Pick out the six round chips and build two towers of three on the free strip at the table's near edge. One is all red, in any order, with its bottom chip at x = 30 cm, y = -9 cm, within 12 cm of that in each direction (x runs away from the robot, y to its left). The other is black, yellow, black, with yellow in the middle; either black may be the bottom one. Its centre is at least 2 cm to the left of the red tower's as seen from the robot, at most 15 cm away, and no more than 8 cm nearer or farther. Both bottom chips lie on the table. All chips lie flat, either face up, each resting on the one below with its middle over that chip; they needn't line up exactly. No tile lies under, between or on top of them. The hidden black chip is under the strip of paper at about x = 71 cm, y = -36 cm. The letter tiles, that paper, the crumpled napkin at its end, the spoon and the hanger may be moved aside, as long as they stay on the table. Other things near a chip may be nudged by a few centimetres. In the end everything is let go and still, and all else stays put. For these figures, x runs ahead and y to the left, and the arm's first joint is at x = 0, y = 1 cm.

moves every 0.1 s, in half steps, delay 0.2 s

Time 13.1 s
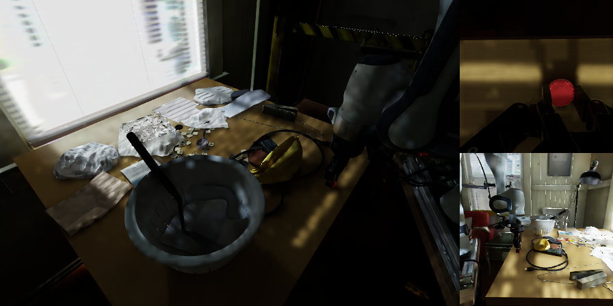C541 R574630364501600500433501426030e612463343

R483496511
R486496509
R494498505
hold
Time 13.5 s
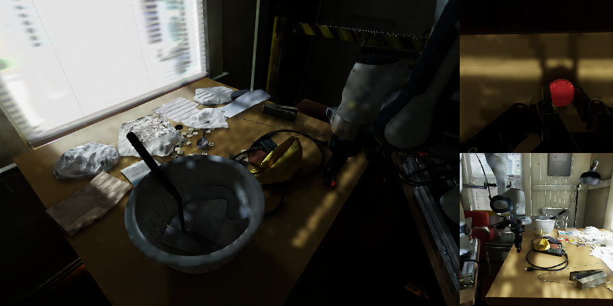C541 R573629365500600501432500426030e611463344

hold
R503502497
hold
hold
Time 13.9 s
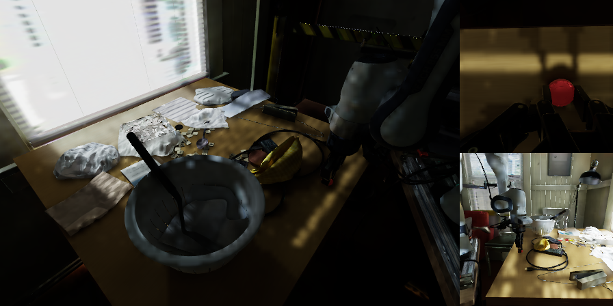C541 R572629366499600500432500427030e611463344

hold
hold
hold
R500500500500500500514
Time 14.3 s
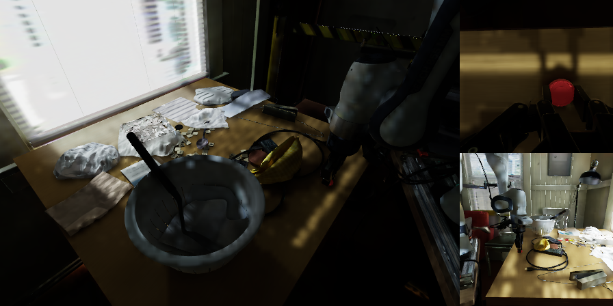C541 R572629365500600500432500427030e611463344

R500500500500500500512
R500478500500500500512
R498456501
R487416506504496505500
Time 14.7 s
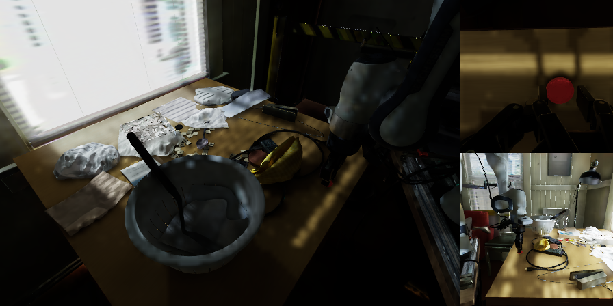C541 R572629365500600500432500427039e612463344

R475380508506492510500
R446356517507492515500
R426344524506494519500
R391380545509490523500
